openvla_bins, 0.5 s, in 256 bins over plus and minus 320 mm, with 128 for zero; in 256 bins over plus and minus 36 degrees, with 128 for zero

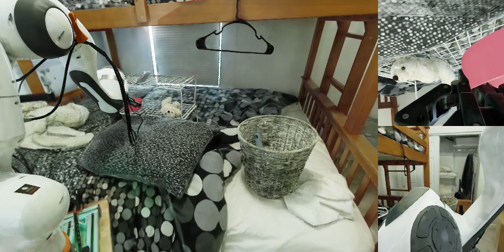R -281 -118 1022, 41 21 89, -76 -46 46, 8. Camera 623, -5 -87 -49

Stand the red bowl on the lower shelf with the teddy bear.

127 122 152 129 128 129 0
